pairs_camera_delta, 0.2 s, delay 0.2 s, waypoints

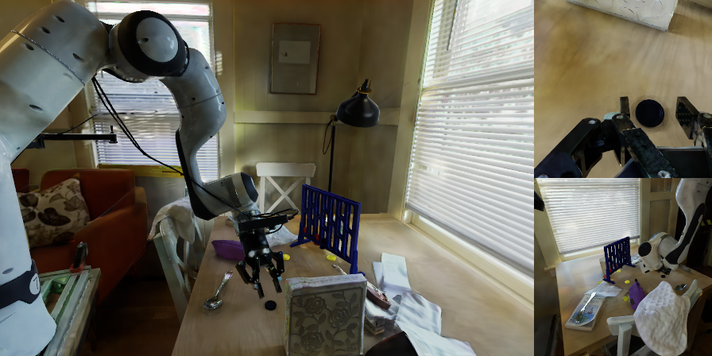R 8 300 685, 32 84 -44, -88 9 -47, 48. Camera 484, 1 -97 -22

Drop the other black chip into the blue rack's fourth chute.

position x=+0 y=+17 z=-2 rotation rx=+0.1 ry=+0.1 rz=-0.1
